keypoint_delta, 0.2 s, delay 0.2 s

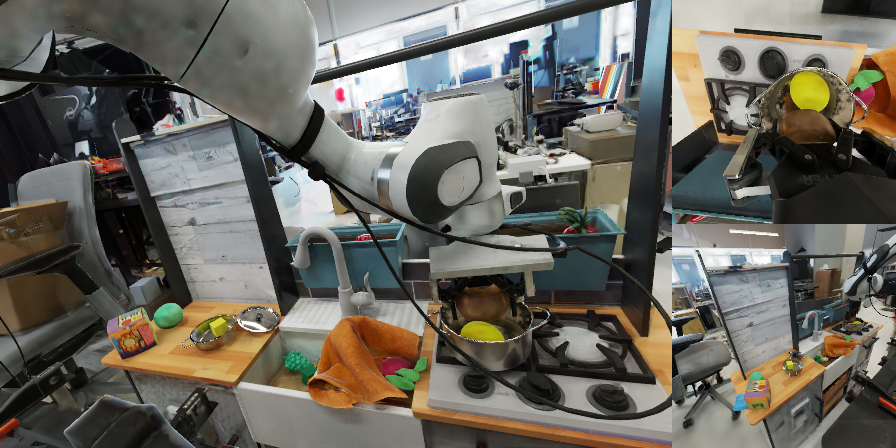R 173 351 456, 9 99 8, -96 7 26, 84. Camera 537, -6 31 95, 98 20 0

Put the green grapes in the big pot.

R498478494494500500503499498
